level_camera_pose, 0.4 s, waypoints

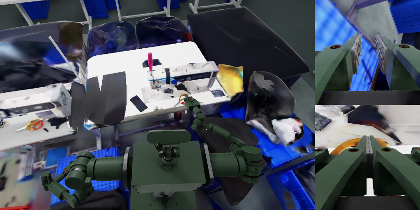R 239 1160 855, -17 48 86, 98 -1 19, 0. L -618 1428 408, 35 58 74, 40 -80 44, 20. Camera 1182, 0 83 55, 100 1 0
R560790464483548586598499519000 L345857352535558574540420544020

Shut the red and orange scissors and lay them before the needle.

R560786462484548586598500519014 L345857352535558574541420544022
